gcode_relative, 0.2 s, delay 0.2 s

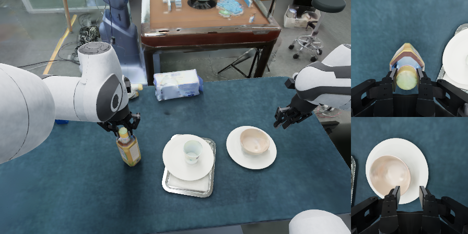R 479 -400 157, -2 23 -97, 6 -97 -23, 32. L 442 180 210, 0 0 -100, 5 -100 0, 30. Camera 23 26 813, 62 -3 -79, -6 -100 -1

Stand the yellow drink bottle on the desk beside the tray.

T1 G91 G1 X0.0 Y0.0 Z0.0 A0.0 B0.0 C0.0 S31.5
T2 G91 G1 X0.1 Y-0.2 Z-1.9 A0.0 B0.0 C0.0 S5.8
